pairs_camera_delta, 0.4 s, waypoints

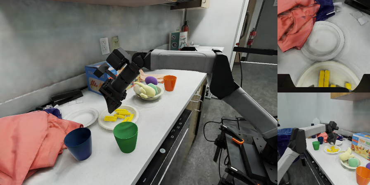R -111 66 578, -66 65 38, 8 -43 90, 45. Camera 374, -5 -89 -45

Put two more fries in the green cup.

position x=-18 y=+16 z=+8 rotation rx=+1.0 ry=-2.2 rz=+3.1 grip=-1
